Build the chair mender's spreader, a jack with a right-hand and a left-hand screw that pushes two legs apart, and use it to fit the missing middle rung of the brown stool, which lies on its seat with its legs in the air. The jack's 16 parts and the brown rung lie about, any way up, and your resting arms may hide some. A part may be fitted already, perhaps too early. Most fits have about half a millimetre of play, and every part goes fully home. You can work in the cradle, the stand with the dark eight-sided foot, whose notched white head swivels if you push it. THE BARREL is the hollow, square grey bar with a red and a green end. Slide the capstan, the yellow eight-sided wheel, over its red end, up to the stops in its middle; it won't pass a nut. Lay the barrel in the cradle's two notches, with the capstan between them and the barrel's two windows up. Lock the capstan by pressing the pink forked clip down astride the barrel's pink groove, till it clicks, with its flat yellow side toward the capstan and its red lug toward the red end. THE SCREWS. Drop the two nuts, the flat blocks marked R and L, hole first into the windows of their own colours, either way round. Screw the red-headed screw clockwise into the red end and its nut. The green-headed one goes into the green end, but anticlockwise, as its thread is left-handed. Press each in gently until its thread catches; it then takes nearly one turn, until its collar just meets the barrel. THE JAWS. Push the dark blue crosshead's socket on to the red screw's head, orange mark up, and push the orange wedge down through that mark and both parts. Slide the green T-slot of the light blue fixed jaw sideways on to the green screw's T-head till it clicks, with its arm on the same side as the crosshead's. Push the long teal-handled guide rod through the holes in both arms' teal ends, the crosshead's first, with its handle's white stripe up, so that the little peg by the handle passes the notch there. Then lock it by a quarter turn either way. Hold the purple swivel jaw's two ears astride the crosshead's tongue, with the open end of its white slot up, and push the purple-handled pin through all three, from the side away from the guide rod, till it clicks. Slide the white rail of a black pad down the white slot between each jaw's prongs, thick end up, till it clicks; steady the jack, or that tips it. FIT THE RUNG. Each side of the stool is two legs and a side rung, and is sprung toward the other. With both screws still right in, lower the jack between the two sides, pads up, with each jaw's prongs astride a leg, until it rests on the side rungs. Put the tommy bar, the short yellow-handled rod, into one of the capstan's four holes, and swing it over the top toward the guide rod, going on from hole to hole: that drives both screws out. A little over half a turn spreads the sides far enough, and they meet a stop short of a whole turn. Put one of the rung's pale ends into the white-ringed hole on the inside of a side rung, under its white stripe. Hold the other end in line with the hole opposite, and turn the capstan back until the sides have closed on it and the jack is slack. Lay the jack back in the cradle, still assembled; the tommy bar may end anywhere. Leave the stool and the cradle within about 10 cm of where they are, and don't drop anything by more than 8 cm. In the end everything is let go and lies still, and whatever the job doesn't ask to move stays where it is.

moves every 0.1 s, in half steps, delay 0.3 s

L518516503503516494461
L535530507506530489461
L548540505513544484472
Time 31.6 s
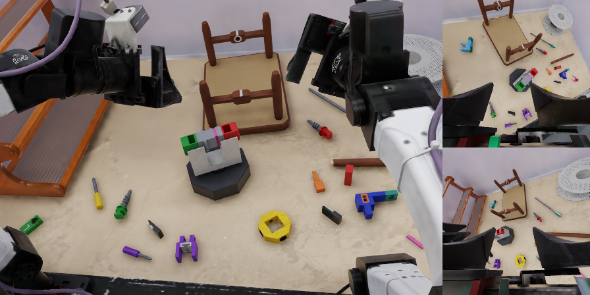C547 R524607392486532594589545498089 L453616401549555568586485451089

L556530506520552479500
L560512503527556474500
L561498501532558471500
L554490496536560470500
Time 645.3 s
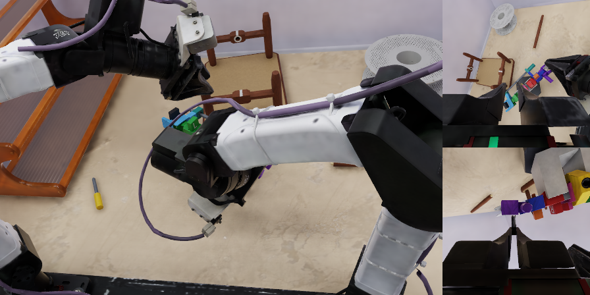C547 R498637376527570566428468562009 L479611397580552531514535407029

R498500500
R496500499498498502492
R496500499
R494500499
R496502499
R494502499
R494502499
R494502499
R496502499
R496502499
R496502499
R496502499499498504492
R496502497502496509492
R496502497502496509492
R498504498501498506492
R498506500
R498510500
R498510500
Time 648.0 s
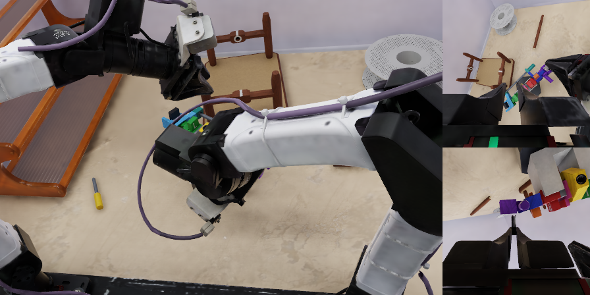C547 R498637376523570568429464561009 L479611397580552531514535407029

R500506502
R500506502
R498506502498500500492
R497506504
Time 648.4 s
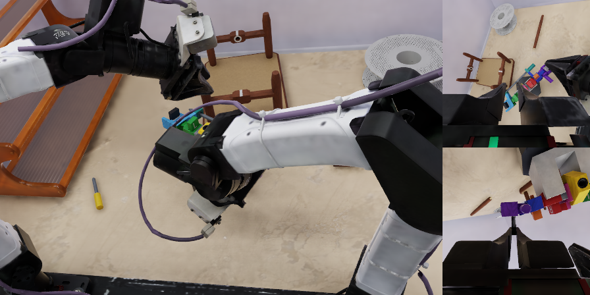C547 R498638376523570567429465561009 L479611397580552531514535407029

R499504504
hold
hold
hold
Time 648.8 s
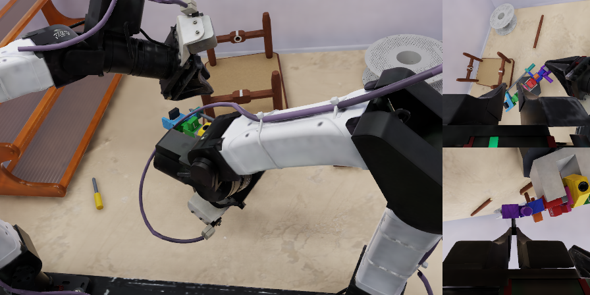C547 R498639376523571567428466561009 L479611397580552531514535407029

R497502504
R496504501500502500492
R494508501
R493510503502504500492
R493508503502506500492
R496506501504508501492
R496502501504508501492
R498500500506508501492
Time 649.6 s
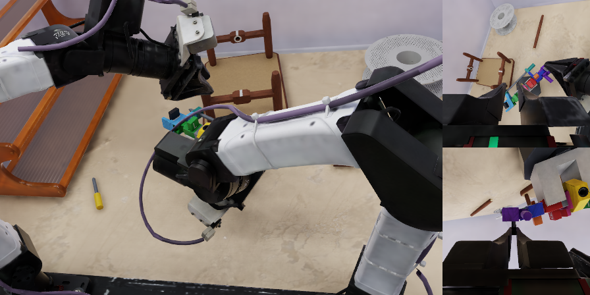C547 R497641377524571566428468561009 L479611397580552531514535407029

R498494500506506501492
R498492500504506501492
R498492500504504501492
R498492500
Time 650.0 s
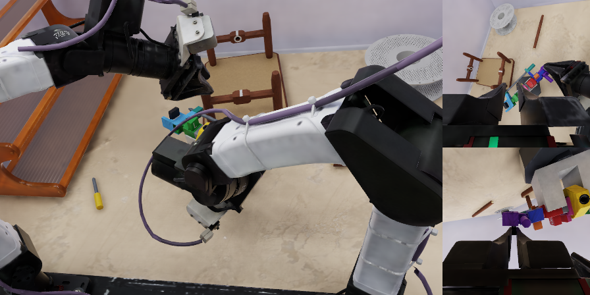C547 R496643377526571566429468562009 L479611397580552531514535407029

R500490500
R500490500
R500492500
R500492500
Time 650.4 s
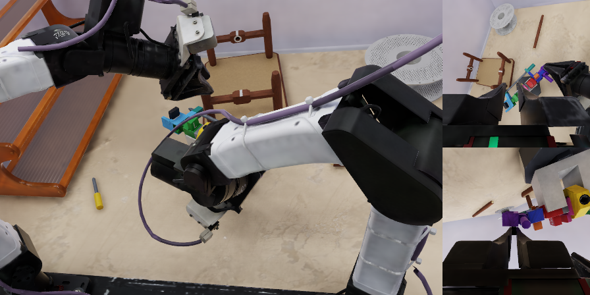C547 R496643377527570566429468563009 L479611397580552531514535407029

R498492502
R498492502
R500494502502500500518
R500494502502500500518
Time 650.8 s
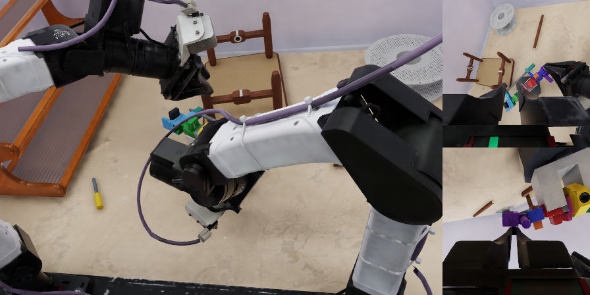C547 R496643376527570566430467563009 L479611397580552531514535407029

R500494502502500500516
R502494502
hold
hold
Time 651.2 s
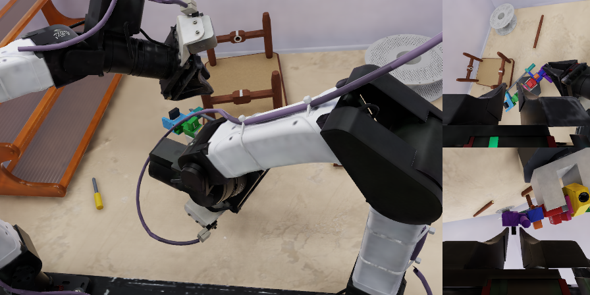C547 R496642376527570566430467564025 L479611397580552531514535407029

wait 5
R505484495
R510466492
R512450488
R511440486
R511450484495502515500
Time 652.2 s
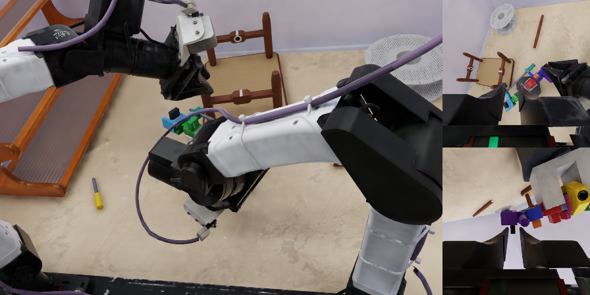C547 R496641377527570566430467563026 L479611397580552531514535407029

R513462482490502531500
R519474487484504544500
R518480493480504553500
R518488501476502555500
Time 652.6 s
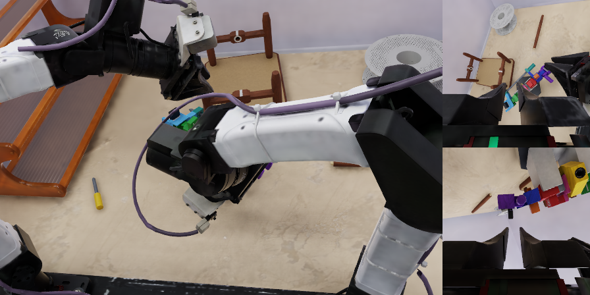C547 R498633375524570567431464563026 L479611397580552531514535407029

R511494506474496554500
R502496511474492552500 L477480492511502506535
R493494515478490553500 L456462484524506511535
R483494515481488545500 L445452480528506511526
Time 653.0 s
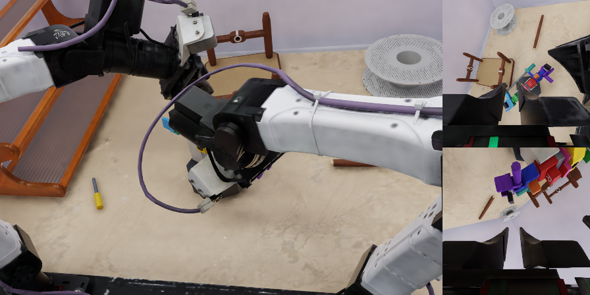C547 R504627375511577563444452568026 L479611397580552531514535407029

R480488521485488550500 L435444468540506513500
R483482525484488556500 L433450455546508515500
R490476531485488562500 L444478441551508522500
R490468535486488567500 L451498436553508524500
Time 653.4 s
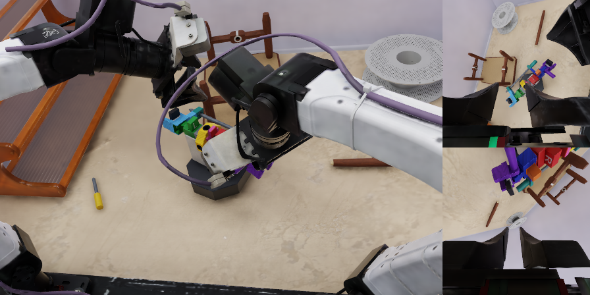C547 R510626376497583555456449574026 L475607396579552534511543410064

R484468534488484567500 L467516435555504524500
R479468535487482569500 L479526439557502523500
R477474534488480567500 L494528446558500517500
R475480534486480565500 L502526454559498513500
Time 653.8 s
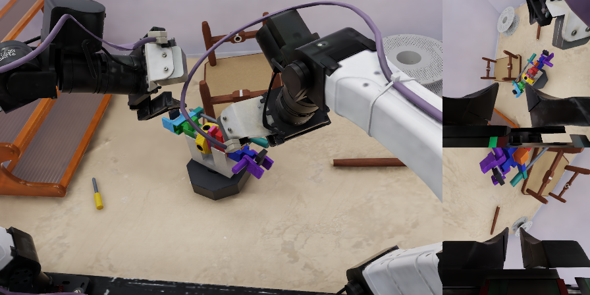C547 R516623381481584551473446580026 L468604385578549539500562422064

R467486524488478555500 L503508474548494505500
R467480522490480553500 L510506479546492502500
R469476523490482553500 L516506479545492498500
R477476524493484552500 L518514477543494500500
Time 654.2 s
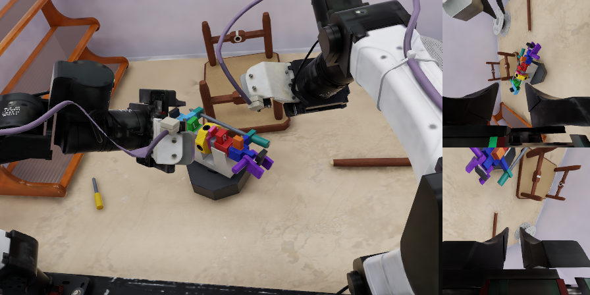C547 R520620386461579547489445583026 L469614371575550544484578440064

R479478527493486552500 L528532471542496504500
R477478526492486553500 L533536476542496504500
R477474526493488552500 L534532480540494501500
R478472531492488553500 L540534481540496501500
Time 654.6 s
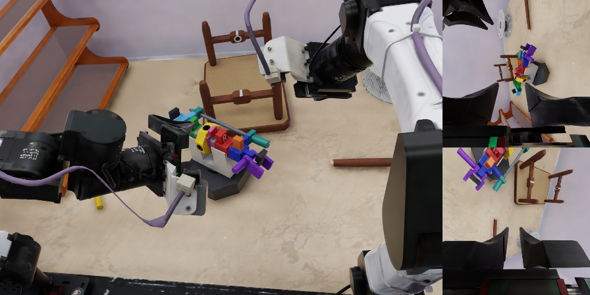C547 R521618390447573543497448585026 L471619365574544551478587456064

R478472531492490555500 L545532488541496499500
R478472529492490555500 L544528492539498497500
R478474531491492557500 L548530503539498497500
R476472530493492558500 L550528513541500497500
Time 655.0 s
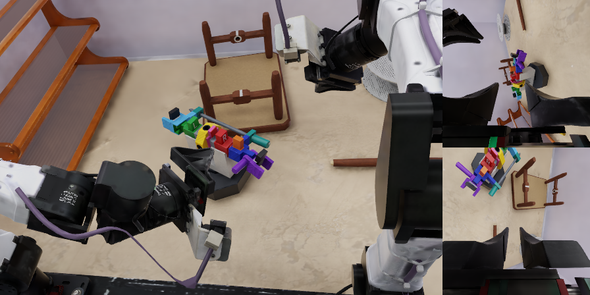C547 R522616395435565540506452588026 L477630359573539556471592474064

R474470530494492556500 L552520518537500497500
R472470531494494556500 L550516536537500497500
R470470531494496554500 L546502549533500496500
R470472529493496552500 L544494561532498494500
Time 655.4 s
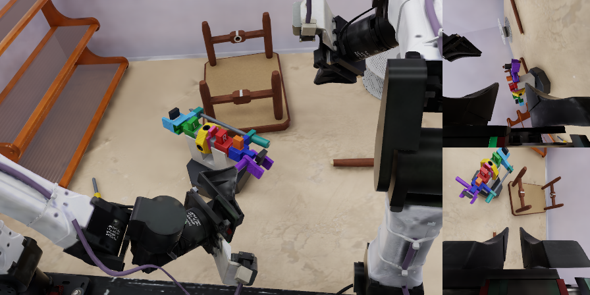C547 R523615400425555537514458590026 L486640358573533560464593492064

R474472530495498548500 L543486553526502493500
R481472525499498540500 L540472528518504489500
R475474524499498538500 L532462512511504486500
R471478525499498538500 L524460502507504485500
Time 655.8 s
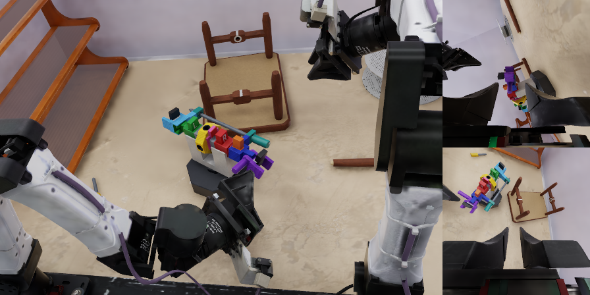C547 R521615403417544534520465592026 L490648365571528564459591506064

R467484524497496538500 L520466504504502489500
R465490522495496536500 L516474503502500490500
R464490518496494534500 L513478504501500492500
R463492515496492534500 L511482504501500492500
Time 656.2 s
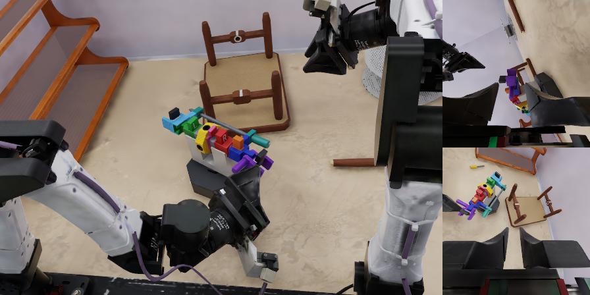C547 R520613407414537536525468591026 L493647367573523564460591512064

R463490514496492532500 L506490503
R465490512496490532500 L502498502
R468488506499490528500
R473488501500488524500
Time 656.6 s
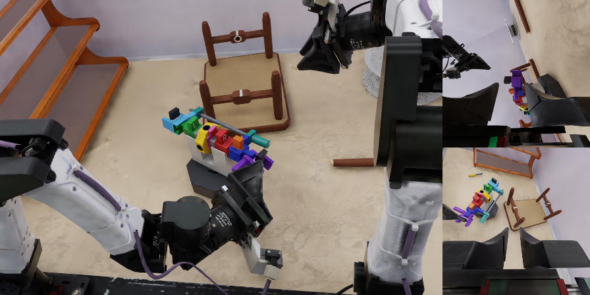C547 R518613410413531538529471591026 L495644367574520564464592513064

R478490496500488520500
R479488494501488518500
R479490492501488518500
R479490492501488516500
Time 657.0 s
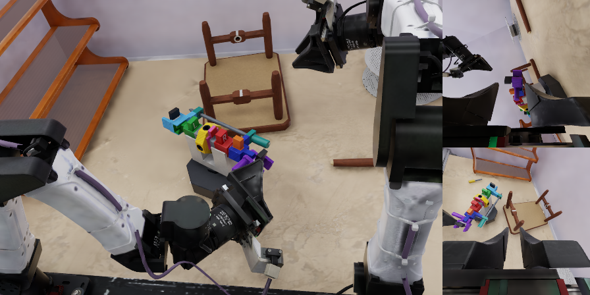C547 R516613412412527538532474591026 L495644367574519564464592513064

R481492492499488516500
R485494493500490512500
R489498494498492510500
R494498497499496506500
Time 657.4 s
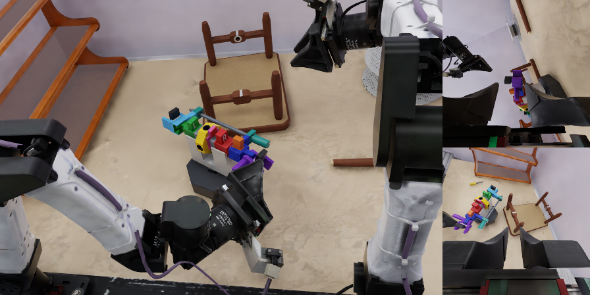C547 R515612412410524537531474591026 L495644367574520564464592513064

R496498497
hold
hold
hold
